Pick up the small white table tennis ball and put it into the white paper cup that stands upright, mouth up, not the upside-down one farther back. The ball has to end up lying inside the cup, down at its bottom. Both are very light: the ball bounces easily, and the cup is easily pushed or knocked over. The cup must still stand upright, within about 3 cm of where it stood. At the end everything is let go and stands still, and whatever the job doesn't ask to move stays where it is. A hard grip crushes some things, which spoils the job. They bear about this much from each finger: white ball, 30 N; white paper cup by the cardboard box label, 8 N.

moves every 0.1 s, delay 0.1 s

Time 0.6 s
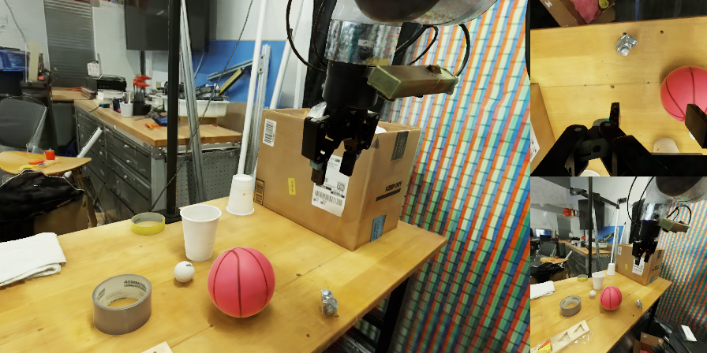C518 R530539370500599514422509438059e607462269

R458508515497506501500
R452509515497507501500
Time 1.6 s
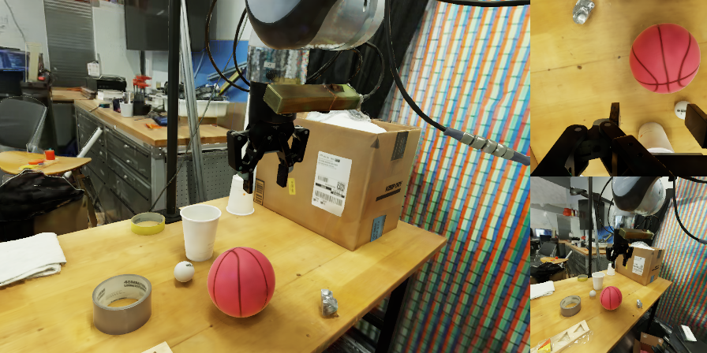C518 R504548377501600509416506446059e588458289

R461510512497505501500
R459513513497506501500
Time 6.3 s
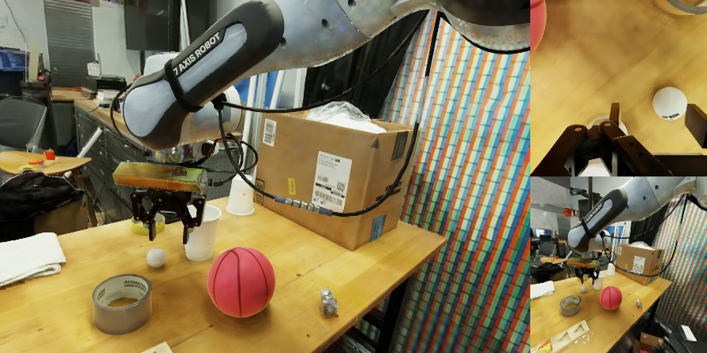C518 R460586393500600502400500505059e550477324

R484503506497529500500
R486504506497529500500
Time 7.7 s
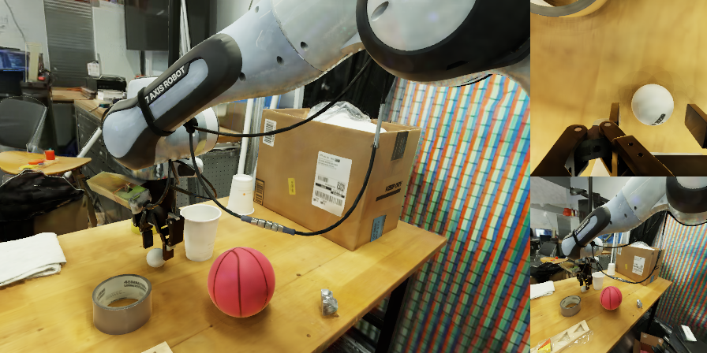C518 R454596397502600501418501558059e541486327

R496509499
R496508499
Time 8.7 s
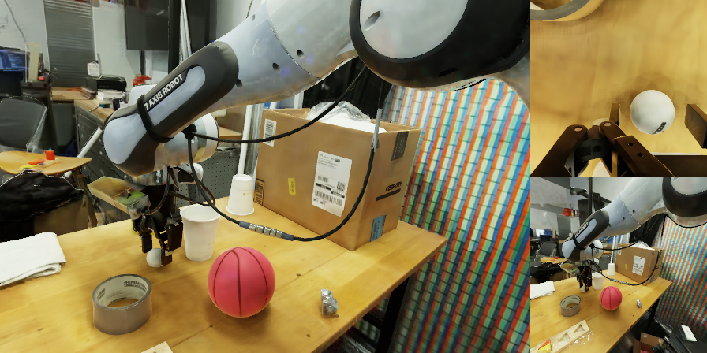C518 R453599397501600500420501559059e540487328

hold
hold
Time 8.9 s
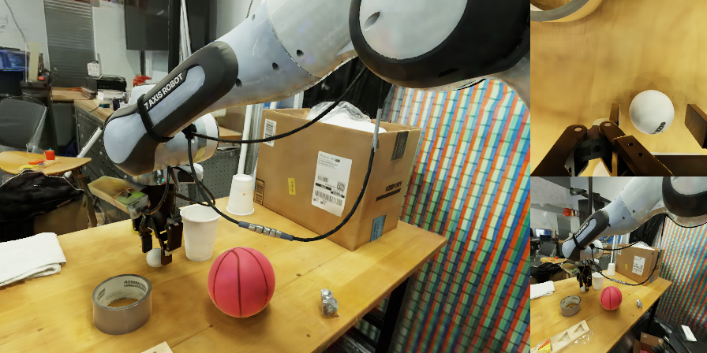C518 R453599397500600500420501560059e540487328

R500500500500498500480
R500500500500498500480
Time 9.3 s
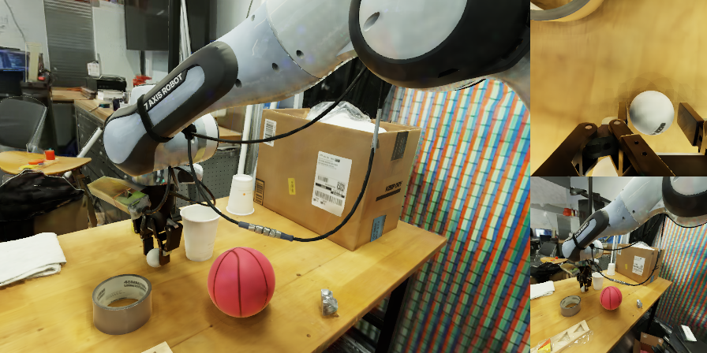C518 R453599397500600500419500559043e540487328

hold
hold
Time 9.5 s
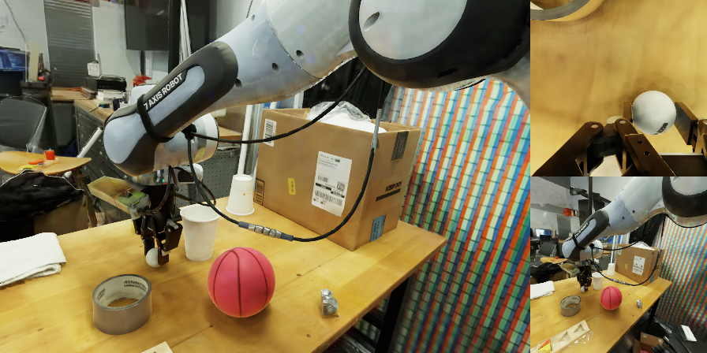C518 R453599397500600500419500559040e540487328

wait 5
R499489499
R499477499
R500454499
R504434498
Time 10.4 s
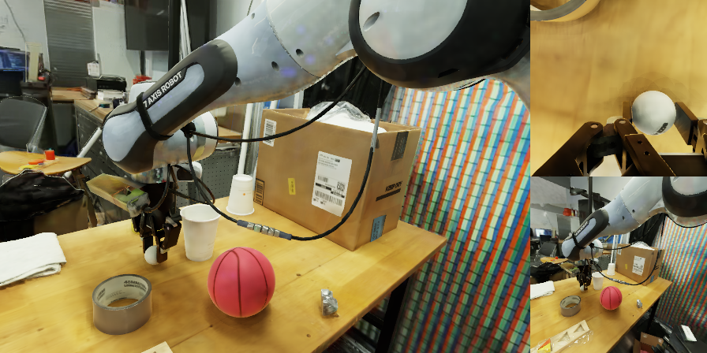C518 R452597398499600500419499558040e540487327

R513421501
R521416504
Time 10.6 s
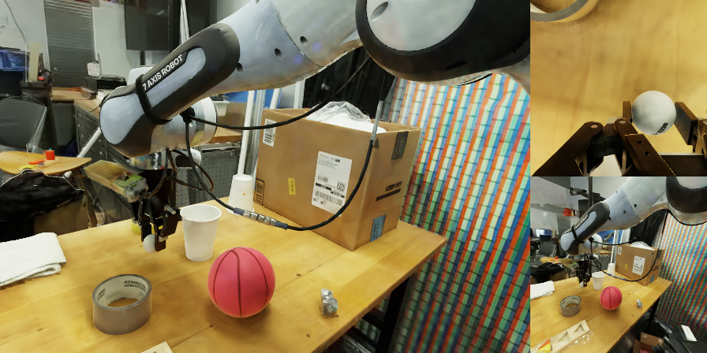C518 R451589398499600501419499559040e541485326

R535425513
R546437520
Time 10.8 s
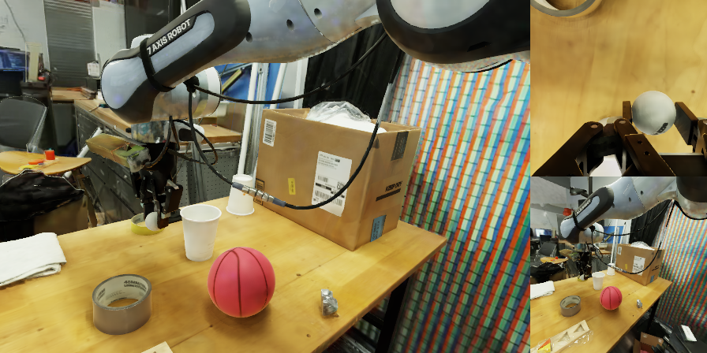C518 R453576400499600501419498559040e544482325

R547461521
R542481518
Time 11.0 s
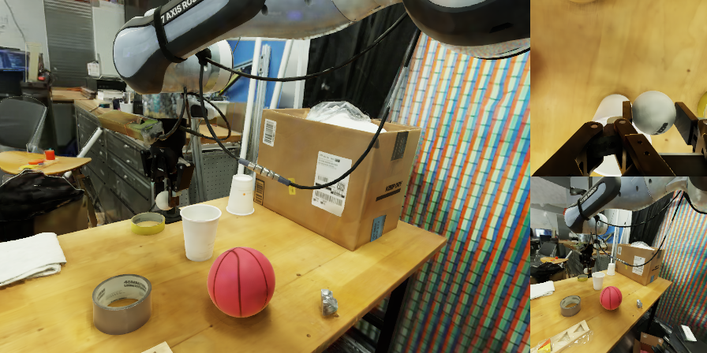C518 R458567404499600502419498559040e548479324

R533494511
R526501504498499498500
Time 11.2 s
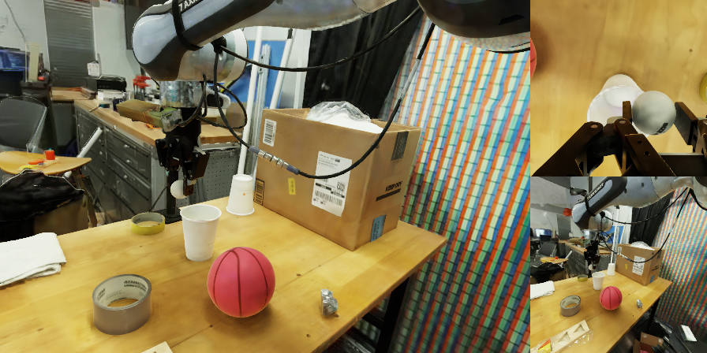C518 R463564408499600502419498559040e550477324

R522501500498499498500
R520500498
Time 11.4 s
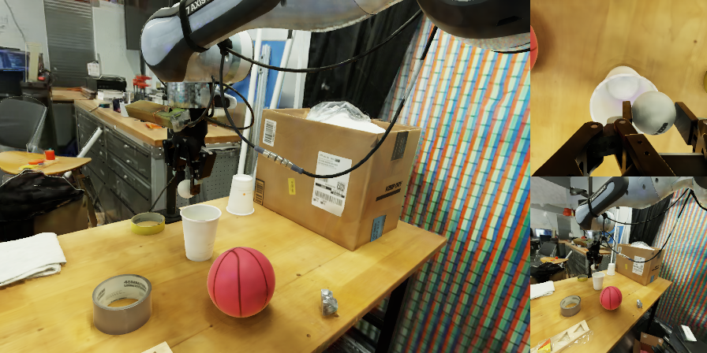C518 R466564410499600502419499559040e551477325

R519498498
R520498499
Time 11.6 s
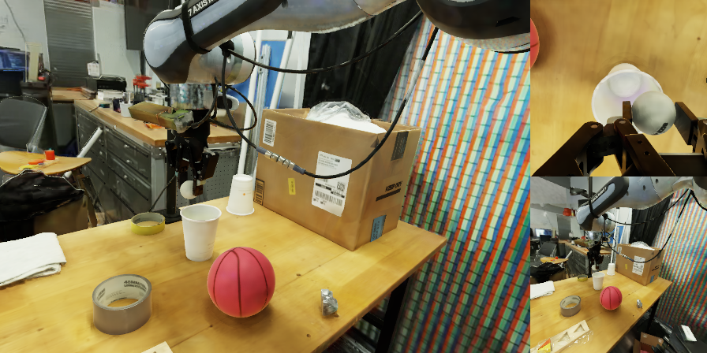C518 R467565411500600501419499559040e551477325

R520497499
R520497499
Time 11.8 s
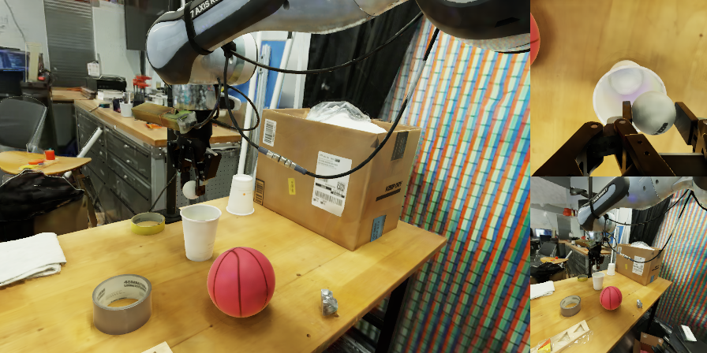C518 R468565412500600501419499558040e551477325

R517497497
R514496495
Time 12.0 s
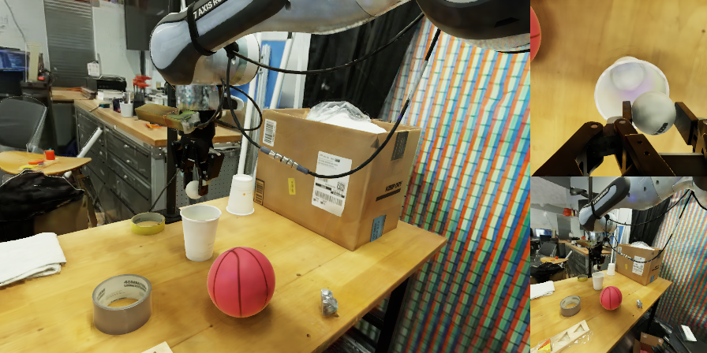C518 R469565412500600501419499559040e551477326

R512496494
R511496493
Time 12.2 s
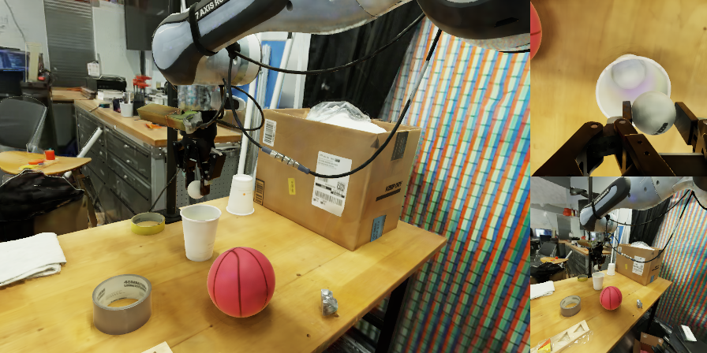C518 R470565413500600501419500559040e552477326

R511496493
R511497493
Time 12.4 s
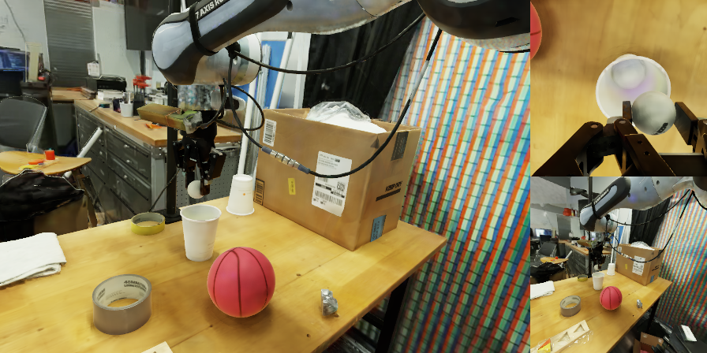C518 R470565413500600501419500558040e552477326

R510497494
R507497495
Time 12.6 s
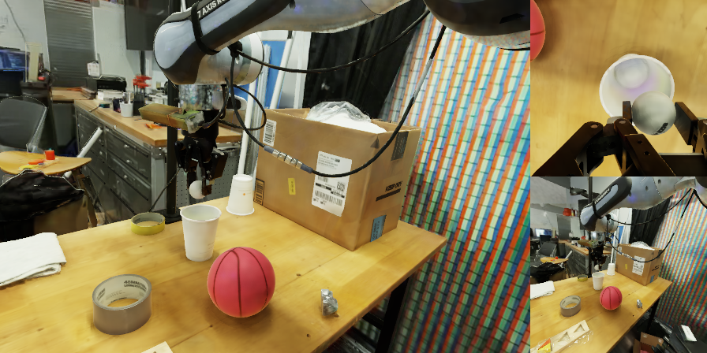C518 R471565412500600501419500558040e553476325

R504498496
R501500497
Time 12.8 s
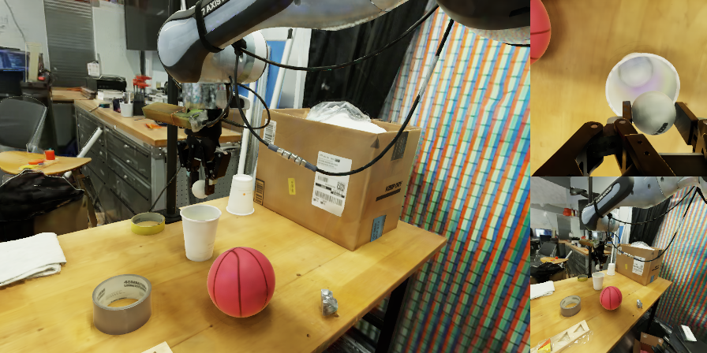C518 R473564412500600500419500559040e554475325

hold
R499502501
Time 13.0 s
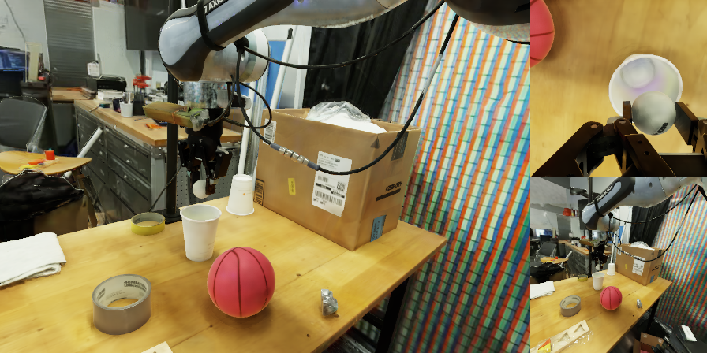C518 R473564411500600500419500558040e554475324

R499501502
R499501503
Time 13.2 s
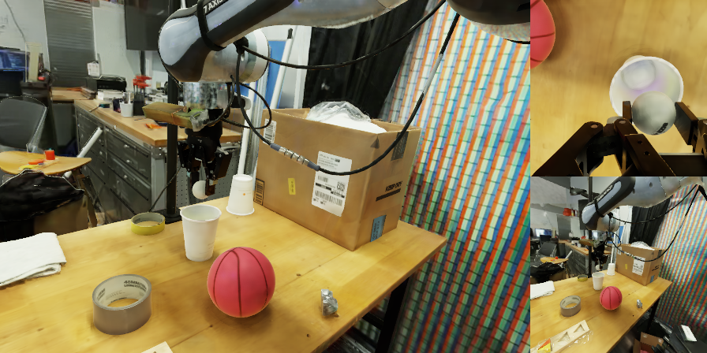C518 R473564410500600500419501558040e554475324

R499500503
R499500503
R499500503
R498500503
R498500502
R498515502
R499529502
R499535502
R499539502
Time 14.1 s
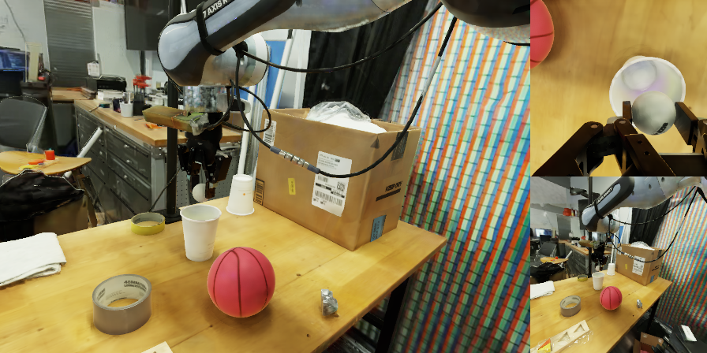C518 R473567411501600499419501558040e554475325

R499534501
R499528501
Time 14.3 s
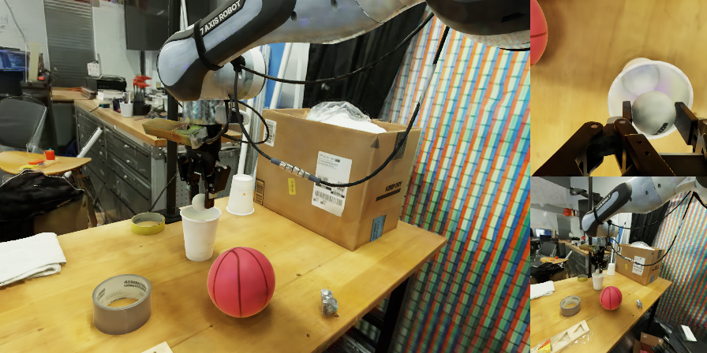C518 R473573411501600499419501558040e552477326

R500522500
R500517500
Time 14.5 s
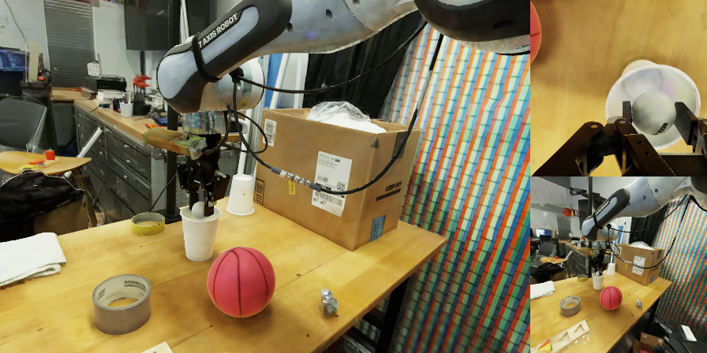C518 R473577411501600499419502558040e552478327

R500514500
R499513500
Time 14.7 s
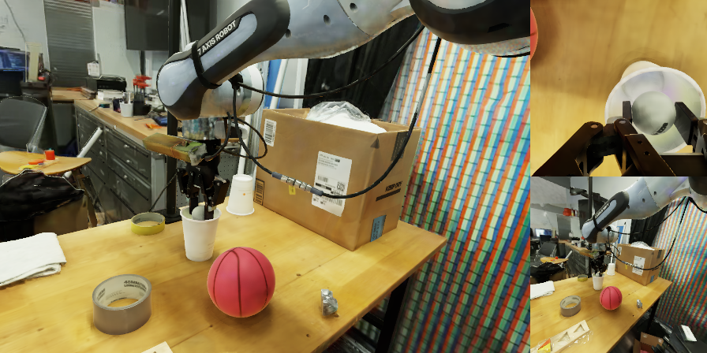C518 R473579411501600499419502558040e551478327

R499512500
R499513501
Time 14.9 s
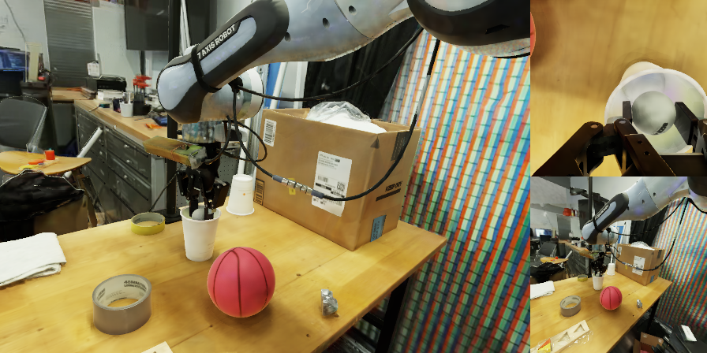C518 R473581411501600499419502558040e551478327

R499513501
R500510501
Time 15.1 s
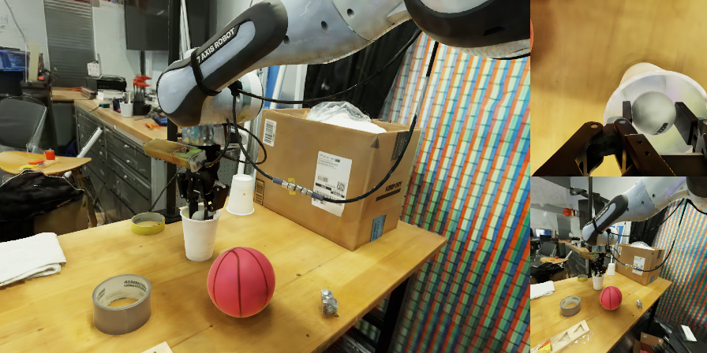C518 R473582411501600499419502558040e551479327

R500507500
R500505500
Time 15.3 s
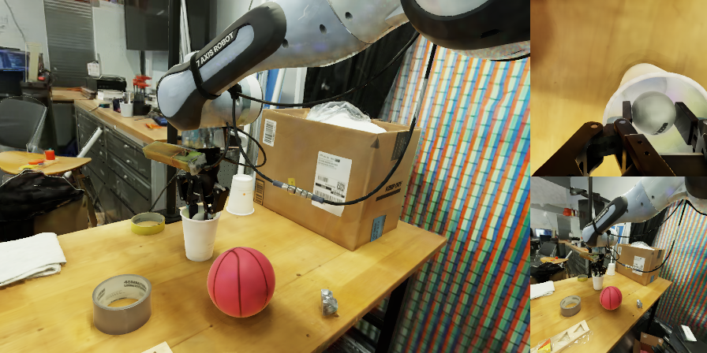C518 R473583411501600499419502558040e550479328

R500503500
R500503500
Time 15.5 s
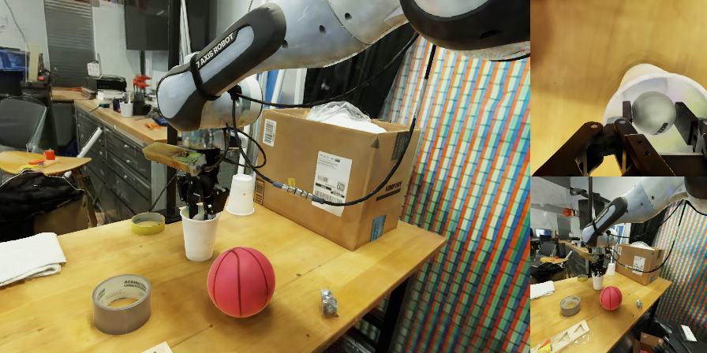C518 R473584411501600499419502558040e550479328

R500503500
R500503500
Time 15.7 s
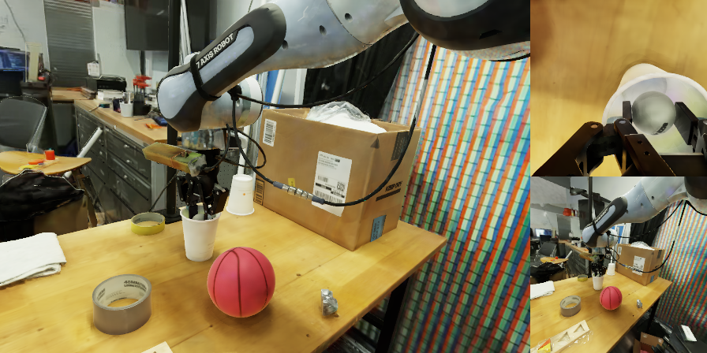C518 R473584411501600500419501558040e550479328

hold
hold
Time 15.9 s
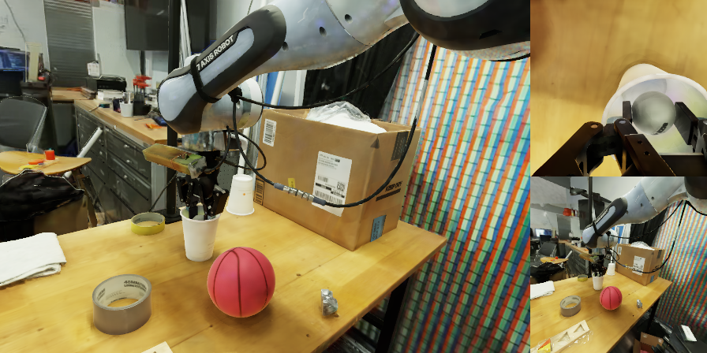C518 R473585411501600500419501558040e550479328

hold
hold
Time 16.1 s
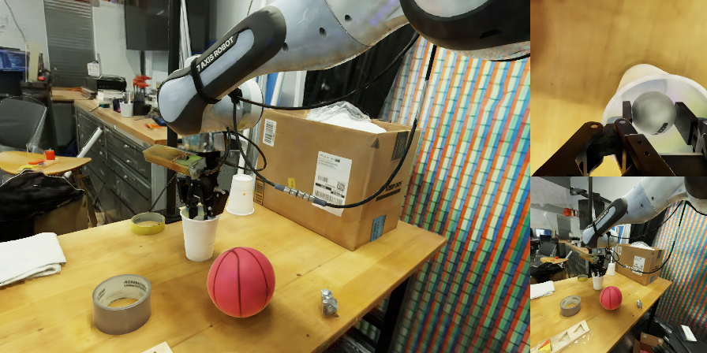C518 R473585411501600500419500558040e550479328

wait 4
R500498499500500500505
R500498499500500500505
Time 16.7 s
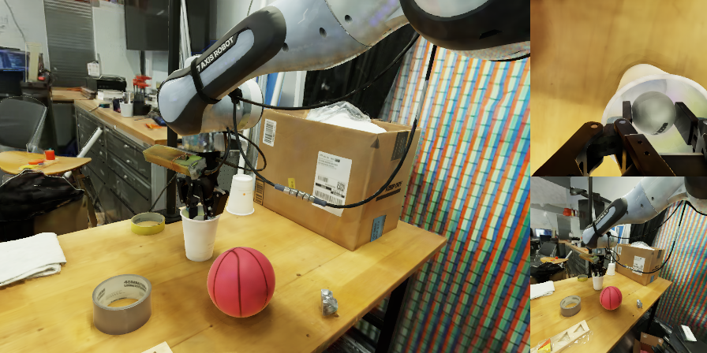C518 R473585411501600500419500558040e550479328

hold
hold
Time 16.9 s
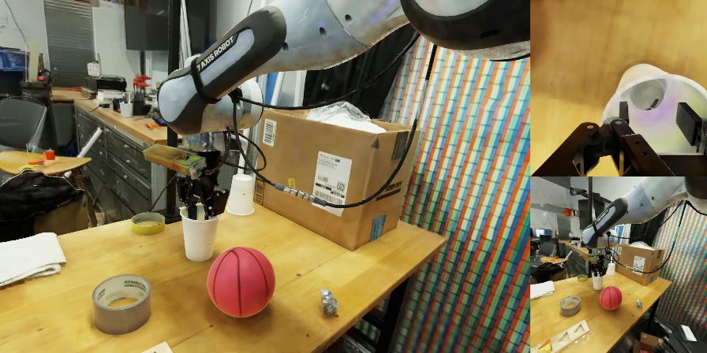C518 R473585411500600500419500558045e550479328

hold
hold
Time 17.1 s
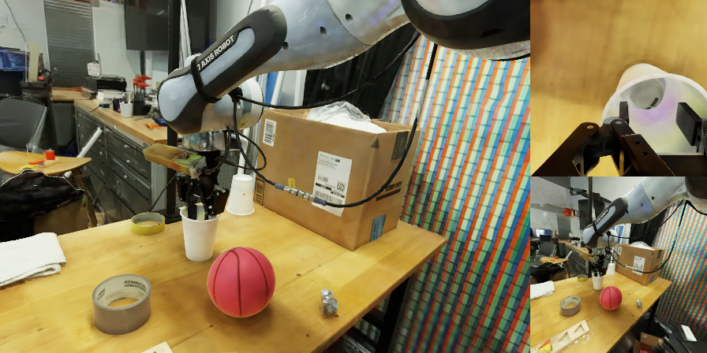C518 R473584411500600500419500558045e551479328

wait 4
R500487499
R500475500
R500453499
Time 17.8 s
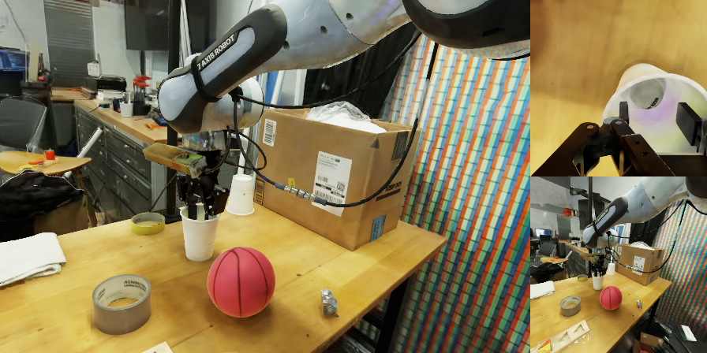C518 R473583411500600500419500558045e551478327

R501435499
R500422500
